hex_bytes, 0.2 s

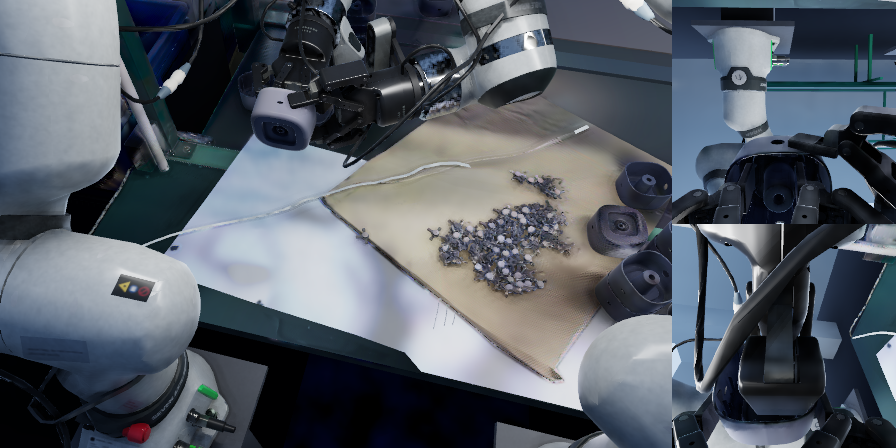R -60 472 486, -96 7 -28, 3 99 14, 79. L -75 480 495, -21 11 -97, 98 1 -21, 38. Camera 725, 0 83 56, 100 0 0

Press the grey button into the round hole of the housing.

7FF8017FF80080080091B7F98008007FE80180FA8C
